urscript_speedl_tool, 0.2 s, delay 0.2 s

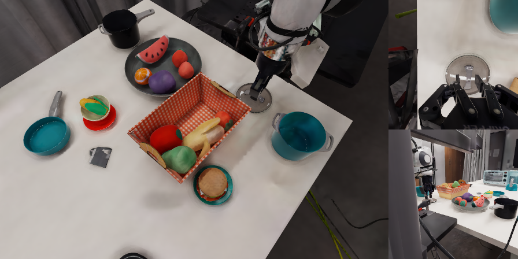R 191 518 389, 0 100 1, -55 0 -83, 40. Camera 550, 0 89 45, 100 0 0

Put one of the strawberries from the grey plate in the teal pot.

speedl(in_tool([-0.003, -0.023, -0.100, 0.00, 0.00, 0.00]), a=5)
rq_move(139)
